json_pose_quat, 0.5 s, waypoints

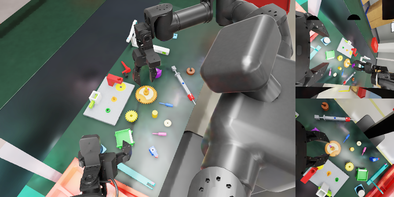R 385 -185 98, -13 11 -99, 66 76 0, 53. L 338 176 192, 41 -57 -71, -82 -58 0, 108. Camera 101 321 886, 25 -46 -85, -88 -47 0
{"right": {"position": [0.385, -0.185, 0.098], "rotation": [0.079, -0.349, -0.933, -0.029], "gripper": 0.053}, "left": {"position": [0.338, 0.176, 0.192], "rotation": [0.174, 0.820, -0.427, 0.338], "gripper": 0.108}}

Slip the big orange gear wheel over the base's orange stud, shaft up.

{"right": {"position": [0.381, -0.178, 0.057], "rotation": [0.079, -0.353, -0.932, -0.031]}, "left": {"position": [0.337, 0.176, 0.191], "rotation": [0.174, 0.821, -0.427, 0.338]}}
